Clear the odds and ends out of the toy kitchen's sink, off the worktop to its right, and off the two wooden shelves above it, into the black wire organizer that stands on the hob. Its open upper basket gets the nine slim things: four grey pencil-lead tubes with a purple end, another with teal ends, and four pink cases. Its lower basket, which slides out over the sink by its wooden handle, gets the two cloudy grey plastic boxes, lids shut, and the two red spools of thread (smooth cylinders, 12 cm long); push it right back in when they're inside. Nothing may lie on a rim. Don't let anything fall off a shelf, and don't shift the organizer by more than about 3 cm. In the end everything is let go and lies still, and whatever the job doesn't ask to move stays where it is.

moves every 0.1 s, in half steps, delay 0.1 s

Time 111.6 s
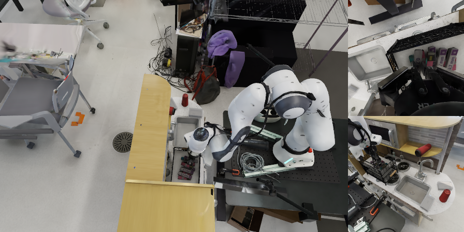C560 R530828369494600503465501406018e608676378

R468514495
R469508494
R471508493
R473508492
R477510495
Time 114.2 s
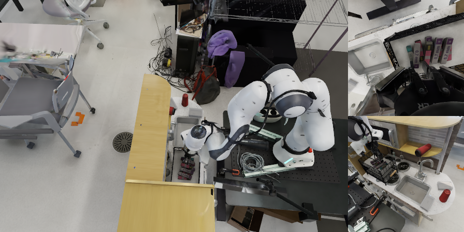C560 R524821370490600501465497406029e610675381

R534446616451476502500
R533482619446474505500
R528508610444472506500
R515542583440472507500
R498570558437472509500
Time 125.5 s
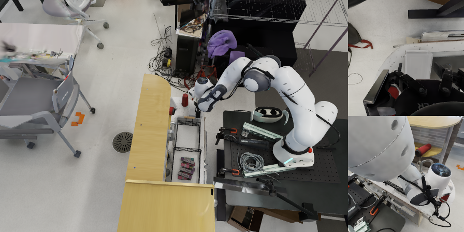C560 R548864469500600494489494401080e609710430

R490504503
R492506502
R494506501
R496506500
R498506501
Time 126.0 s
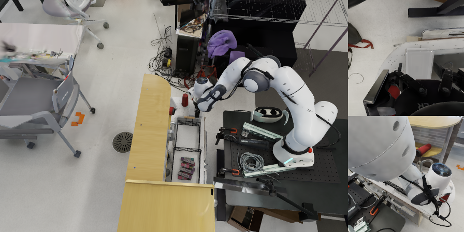C560 R547864469500600495488495401080e608711430

hold
hold
hold
hold
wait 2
R502498499500500500460
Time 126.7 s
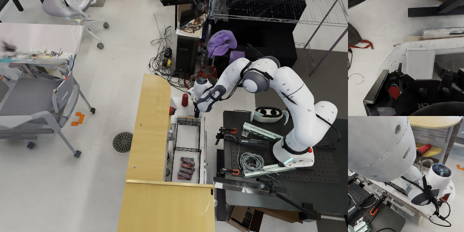C560 R546865470500600495487495401080e608712430

R502498499500500500460
R502498499500500500460
R502498499500500500460
R502498499500500500460
R502498499500500500460
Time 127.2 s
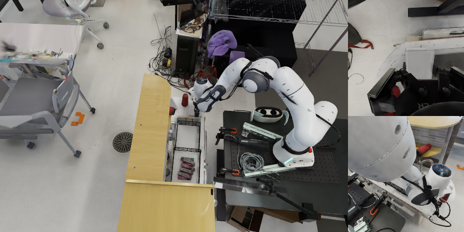C560 R546865470500600495487495401062e608712430

R502498499500500500460
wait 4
R502478499
R502458499
R500418496
R500382491
R498346476
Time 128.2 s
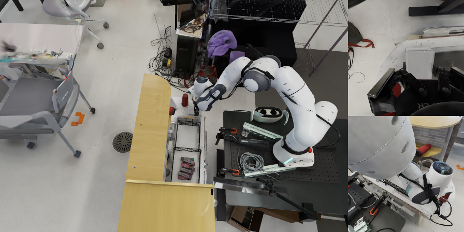C560 R545861471498600496487496401062e609708428

R499324460
R494328419495498496490
R491340387495496496490
R489374351494496494490
R488402331494496494490
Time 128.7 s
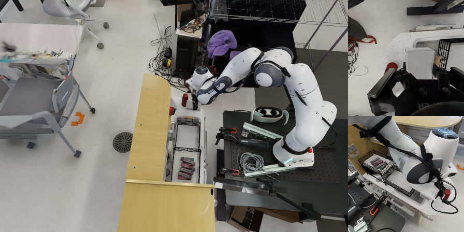C560 R540834464497600497488497401062e613690420

R486434323494498494490
R483454323495498496490
R481478328497498495490
R477494333
R475516350
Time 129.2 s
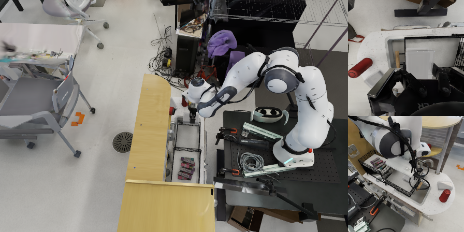C560 R534825431499600495489495401062e613679406

R473532367
R476546402
R478558430
R485560465
R487556489
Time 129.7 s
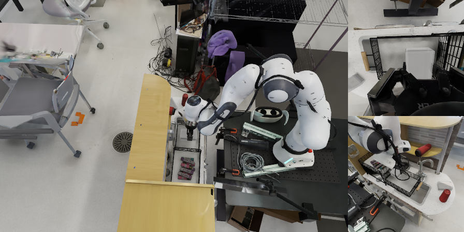C560 R530831407500600494489494401062e608681397

R487538505
R485520510
R483508511
R484502509
R485500506
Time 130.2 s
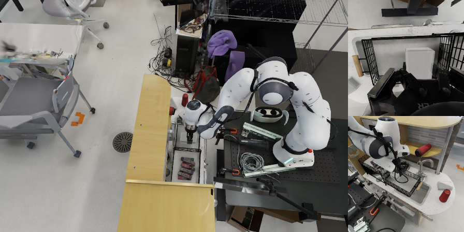C560 R530836406500600494488494401062e605684398

R489502504
R490504503
R495504503
R498504501
hold
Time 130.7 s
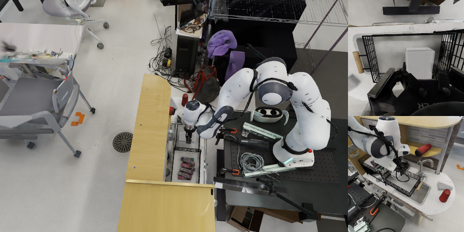C560 R528836407499600495490495401062e604685398

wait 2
R503496501
R504498500
R504498500
R502498499
R502496499
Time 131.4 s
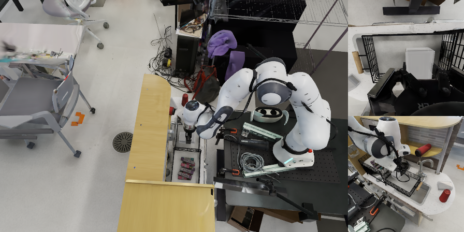C560 R528837407500600495490495401062e604686398

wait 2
R501514497
R502532495
R500554491500498500490
R497572490
R490584490
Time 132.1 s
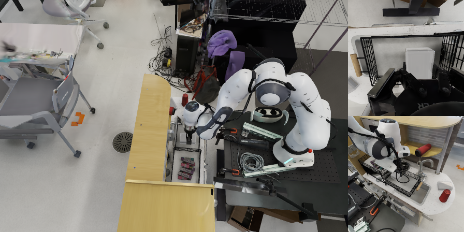C560 R529840406502600494490495401062e603687398

R485588490
R485580492501500506490
R484568495501500506490
R484546500501500506490
R483526502503500505490
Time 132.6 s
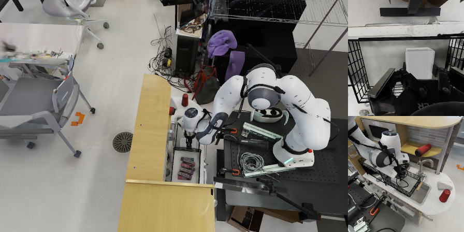C560 R530851404502600493490494401062e598695399

R484514504504500507490
R486508503504498507490
R489508501503498505490
R492508502
R494508501
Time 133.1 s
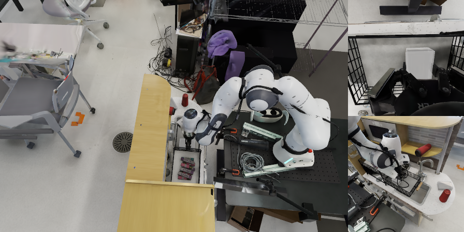C560 R529854404501600494491494401062e596698399

R496508500
R498504501
R498502501
hold
hold
